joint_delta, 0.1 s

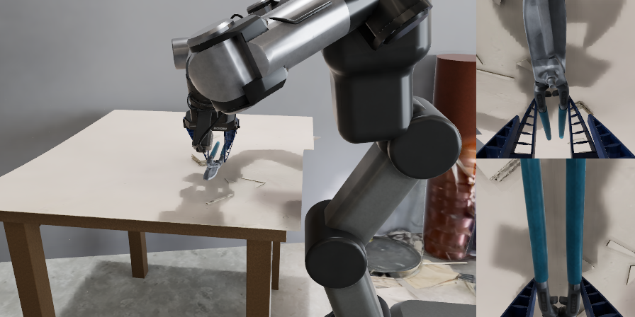R joints -62 -49 69 -105 111 -72 -112, 321 -70 65, 0 17 -98, -100 -4 -1, 42. L joints -61 40 -62 -108 -111 -66 104, 322 -35 112, 2 -41 -91, 100 3 0, 69. Camera 113 1011 483, 13 -92 -36, -99 -14 0

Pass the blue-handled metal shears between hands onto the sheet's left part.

R500500500500500500500485 L517473479533473521503501
